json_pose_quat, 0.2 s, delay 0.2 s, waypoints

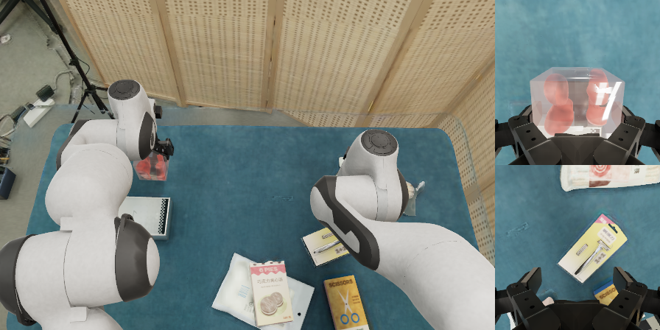R 447 -216 206, 0 0 -100, -41 -91 0, 85. L 602 322 153, 1 3 -100, 0 -100 -3, 82. Camera 67 34 1179, 45 0 -89, 2 -100 1
{"right": {"position": [0.447, -0.216, 0.206], "rotation": [0.001, 0.978, -0.210, -0.002], "gripper": 0.085}, "left": {"position": [0.602, 0.322, 0.153], "rotation": [0.017, -1.000, 0.001, -0.003], "gripper": 0.082}}

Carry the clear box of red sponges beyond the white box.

{"right": {"position": [0.447, -0.215, 0.206], "rotation": [0.002, 0.978, -0.209, 0.000]}, "left": {"position": [0.607, 0.392, 0.132], "rotation": [0.000, -1.000, 0.000, 0.001], "gripper": 0.042}}
